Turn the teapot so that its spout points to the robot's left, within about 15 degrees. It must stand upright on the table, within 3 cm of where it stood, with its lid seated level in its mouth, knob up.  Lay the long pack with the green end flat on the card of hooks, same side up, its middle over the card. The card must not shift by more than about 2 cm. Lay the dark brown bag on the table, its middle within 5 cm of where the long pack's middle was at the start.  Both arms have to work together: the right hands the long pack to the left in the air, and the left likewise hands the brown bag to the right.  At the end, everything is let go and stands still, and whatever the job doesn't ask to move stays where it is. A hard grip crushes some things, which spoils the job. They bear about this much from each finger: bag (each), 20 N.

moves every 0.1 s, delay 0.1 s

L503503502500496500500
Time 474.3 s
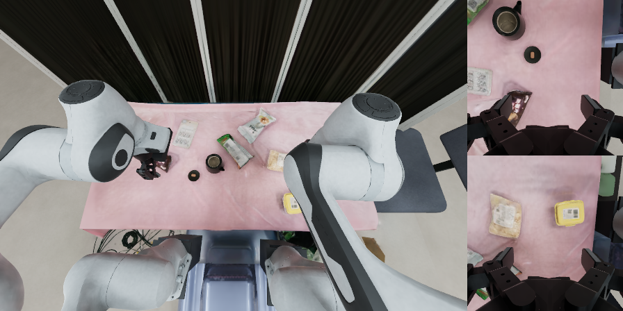C567 R552644291500600498496498400085e548558174 L432644299500600497492497400085e423557183

L506506504499492500500
L511511507499486500460
L516517510498481500460
L520523513498477499460
L521526515497474499470
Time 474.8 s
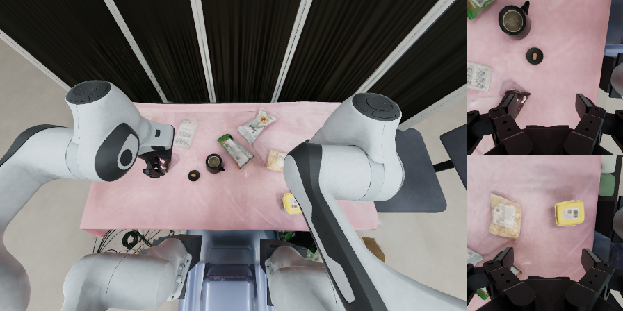C567 R552644291500600498496498400085e548558174 L435645300500600497505497400068e424557185

L520528516496473499479
L520528516496473499488
L520527516496473499500
L521526517497472499500
L522525518497472498500
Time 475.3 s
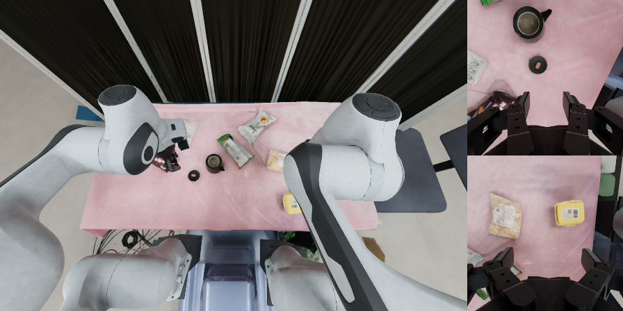C567 R552644291500600498496498400085e548558174 L442653304502600495537494407042e427553194

L522524518497472498500
L522524518497472498500
L521525518497472498500
L522525518497473498500
L522526518497473497500
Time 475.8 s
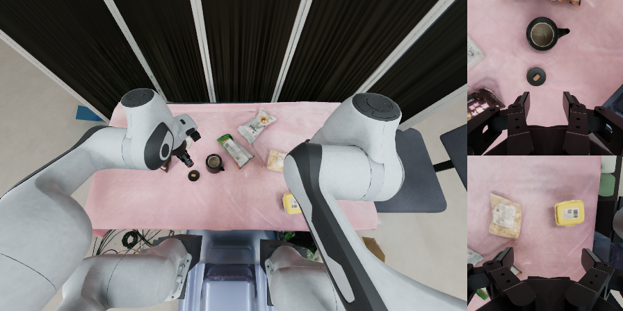C567 R552644291500600498496498400085e548558174 L450661308506600494566492425042e430551203

L522526518497472497500
L522526518497472497500
L523526518497472497500
L523526518497472497500
L523526518498473497500
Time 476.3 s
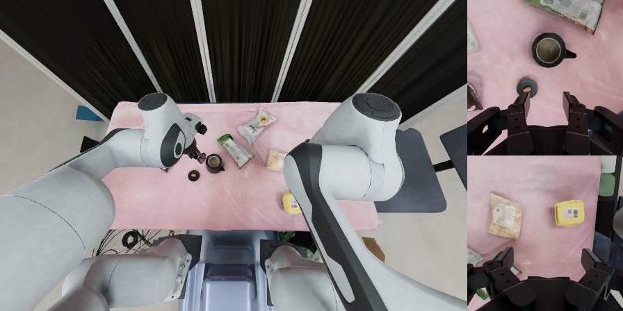C567 R552644291500600498496498400085e548558174 L457668313510599495587489452042e431550212

L523526518498473497500
L523526518498472497500
L523526518498472496500
L523526518498472496500
L523527518498472496500
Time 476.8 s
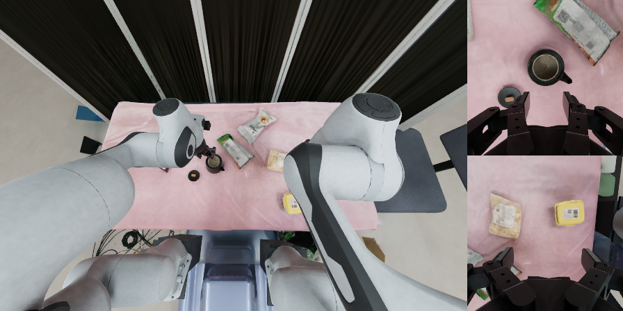C567 R552644291500600498496498400085e548558174 L465676318514599499598486483042e433550222

L523527517499472496500
L524527517499472496500
L524529517499473496500
L522529516499475497500
L518525513499480497500
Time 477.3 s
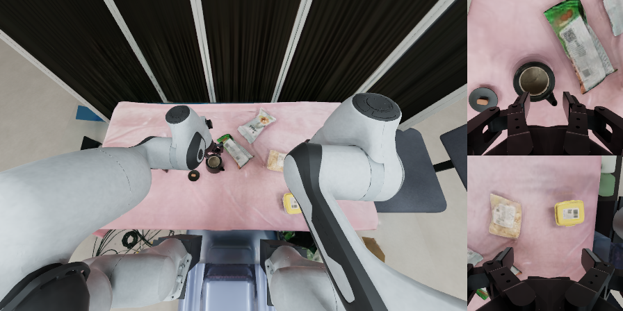C567 R552644291500600498496498400085e548558174 L472683323516599505597483517042e433551231

L513525510499487498500
L509523507499492499500
L507521506499495499500
L507520505499497499500
L506518504
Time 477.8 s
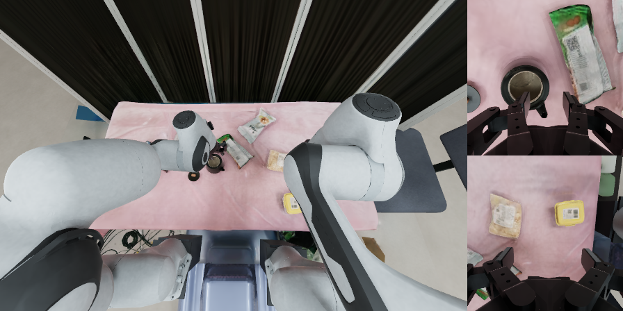C567 R552644291500600498496498400085e548558174 L475690325518598506593481531042e434553239

L506517504
L506517504500498500500
L506517504
L506514503
L505511503
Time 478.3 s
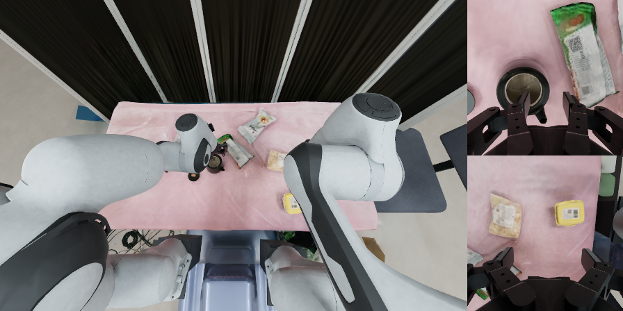C567 R552644291500600498496498400085e548558174 L476694325518598506593481532042e434554243

L504508503
L503507504
L503506503
L502506503
L501505502
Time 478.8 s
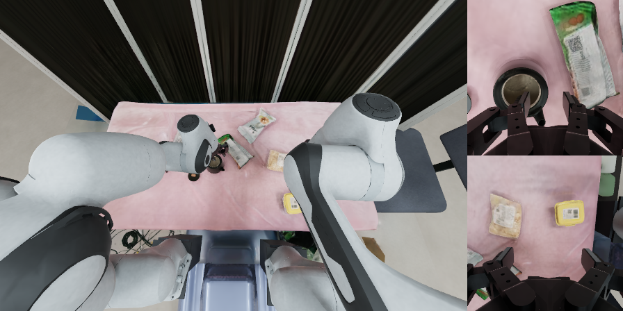C567 R552644291500600498496498400085e548558174 L477695325518598507593481533042e434555245

L500503501
hold
hold
hold
hold
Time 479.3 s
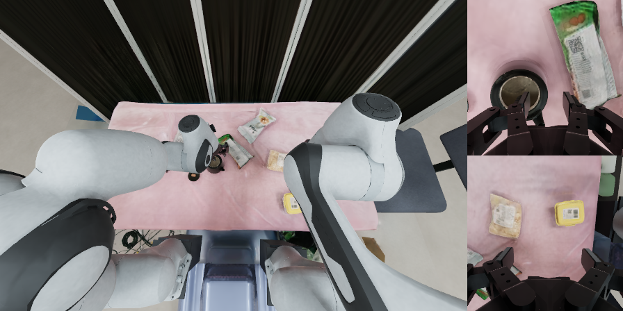C567 R552644291500600498496498400085e548558174 L477696326518598506592481533042e434556247

L501507499
L501514499
L502517499
L501519498
L500518498
L500515499
L500512499
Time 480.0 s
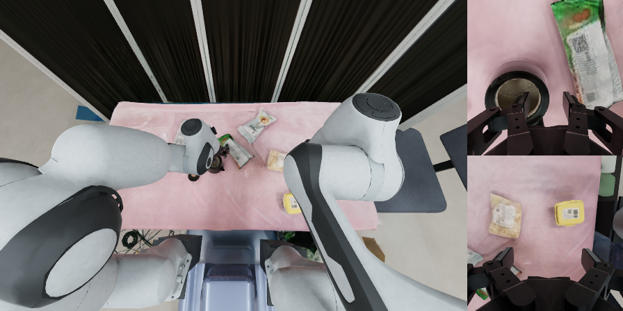C567 R552644291500600498496498400085e548558174 L477701326518598507593481533042e434557251

L500511499
L500510499
L500510499
L500509499
L500506499
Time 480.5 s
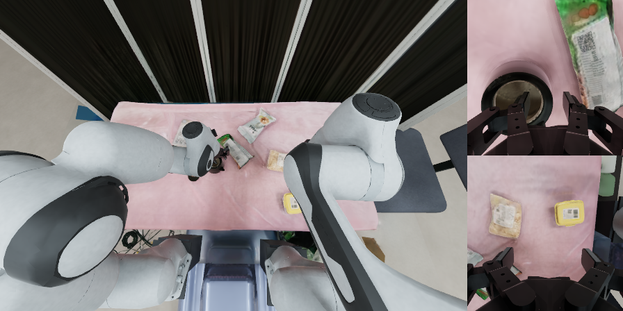C567 R552644291500600498496498400085e548558174 L477705325518598506593481533042e434559255

L500504500
hold
hold
hold
hold
L500501500500499500460
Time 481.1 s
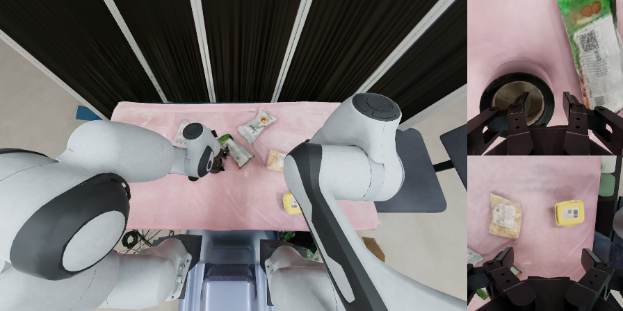C567 R552644291500600498496498400085e548558174 L477706325518598506593481533042e434559256

L500501500500499500460
L500500500500500500461
L500500500500500500470
L500500500500500500479
L499500499500500500485
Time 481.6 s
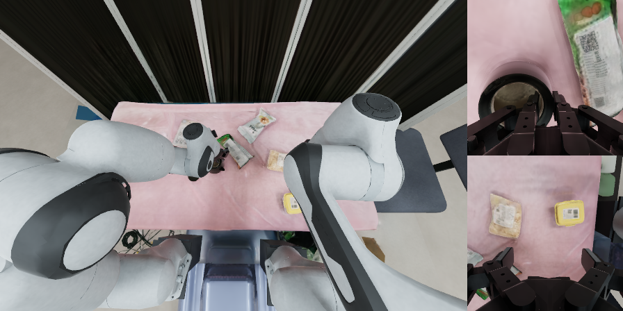C567 R552644291500600498496498400085e548558174 L477706325518598507592481533016e434560256

L499500499500500500485
L499500499500500500485
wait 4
L499498499
L499495499
L500494498500504500490
L500493497500508500490
L501493495500516500490
L501493493499522500490
L500494491499525500490
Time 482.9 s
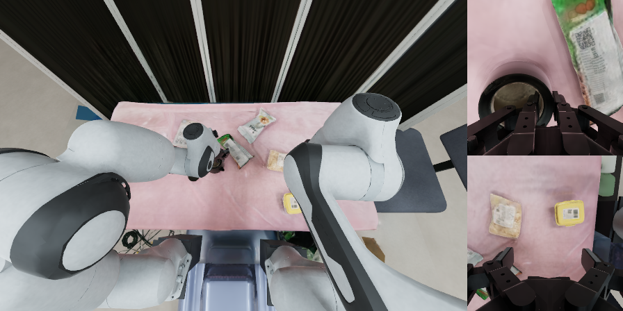C567 R552644291500600498496498400085e548558174 L478706325518598506595481525016e434560256

L499494490498527500490
L498494490498528500490
L498493490498528500490
L498493491498529500490
L498493490498529500490
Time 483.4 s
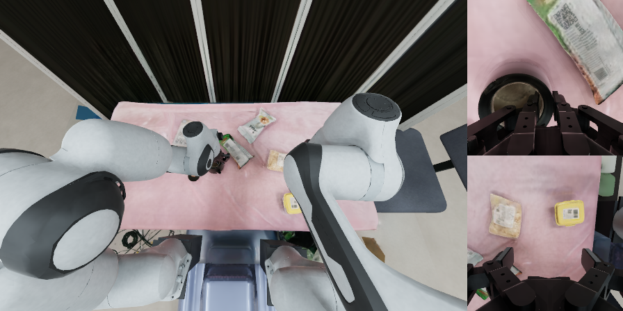C567 R552644291500600498496498400085e548558174 L478706322519598500598481494016e432559256

L497493490499529500490
L496493491499529500490
L495493491499529501490
L494493491498529501490
L494493491498529501490
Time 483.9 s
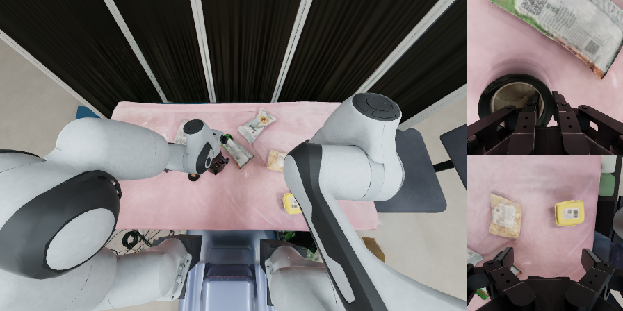C567 R552644291500600498496498400085e548558174 L478707319518598494590481461016e431559256

L493493491498529501490
L493493491498529500490
L493493491498529500490
L492493492498529501490
L491493492498530501490
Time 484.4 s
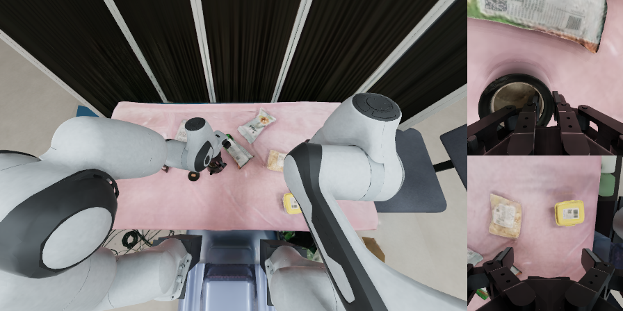C567 R552644291500600498496498400085e548558174 L476707317515598488572481433016e430559256

L491493493498530501490
L491493493498529501490
L490493494498529501490
L490493495498529501490
L489493495498529501490
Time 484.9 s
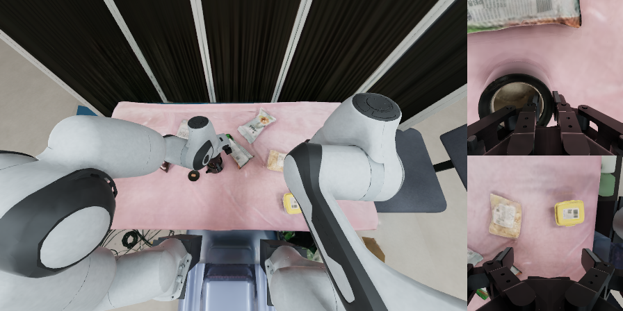C567 R552644291500600498496498400085e548558174 L474707315509598484544482412016e429559256

L489493496498529501490
L489493496498529501490
L489493497498529501490
L488493498498529501490
L488493499498529501490
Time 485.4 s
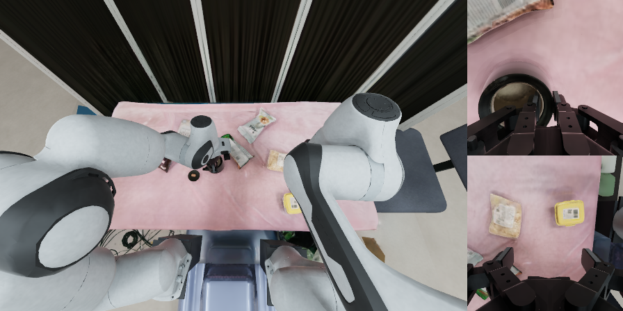C567 R552644291500600498496498400085e548558174 L471706314503598483512482402015e429559256

L488493499498528501490
L488493500498528501490
L488493501498528501490
L488493501498529501490
L489494501498525502490
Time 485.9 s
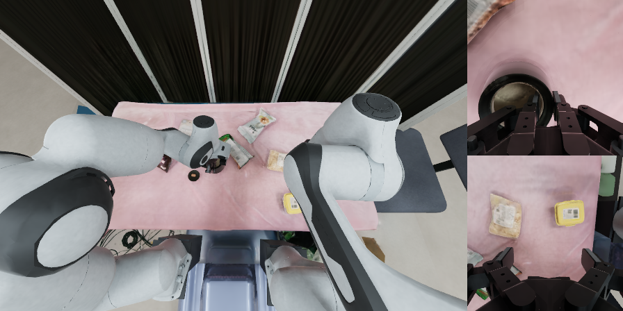C567 R552644291500600498496498400085e548558174 L468706314497599483478483404015e429559256

L490495501498521502490
L492497501498514502490
L494499501498508501490
L495499500498505501490
L495499500498503501490
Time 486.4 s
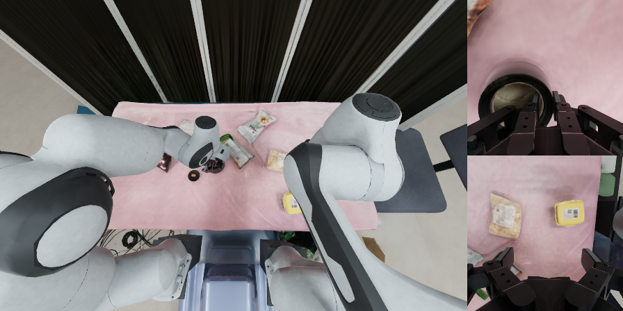C567 R552644291500600498496498400085e548558174 L467706315493599485460483410015e429559256

L495499500498503501490
L495499500498502501490
L495499500498502501490
L495499500498502501490
L495499499498502501490
L497499499
L499499499
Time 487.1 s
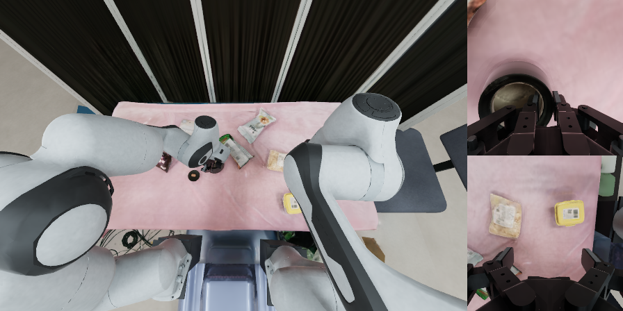C567 R552644291500600498496498400085e548558174 L466707315493598484458482411015e428559256

hold
hold
hold
hold
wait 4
L500500501500499500527
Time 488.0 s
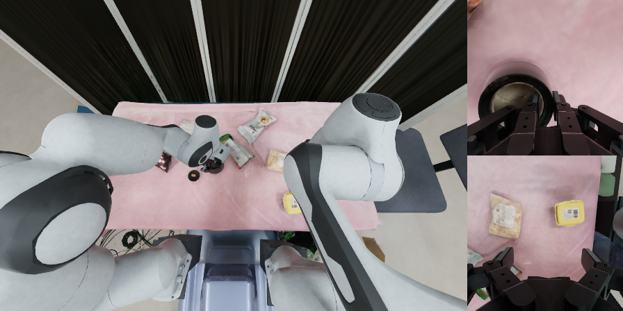C567 R552644291500600498496498400085e548558174 L466706314492598483458481411015e428559256

L500500501500499500527
L500500501500499500526
L500500500500499500518
L499501499499500500509
L499501498
